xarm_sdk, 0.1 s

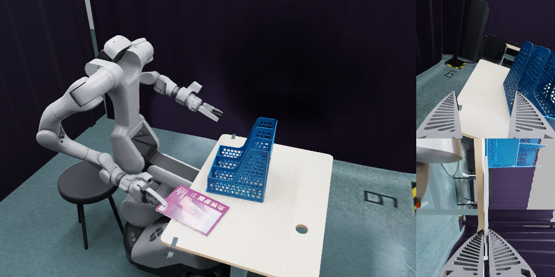R 286 -270 7, 96 -29 -4, 4 -1 100, 6. L 355 266 163, 92 1 -40, 13 -95 29, 119. Camera 830 -1240 1102, -27 78 -56, 94 33 0
right.set_servo_cartesian([286.3, -269.9, 7.2, 92.5, 0.0, 73.3])
right.set_gripper_position(43)
left.set_servo_cartesian([355.1, 265.5, 162.8, 144.2, -60.5, 40.1])
left.set_gripper_position(844)

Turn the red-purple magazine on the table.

right.set_servo_cartesian([288.2, -270.9, 9.2, 92.1, -0.2, 73.3])
right.set_gripper_position(0)
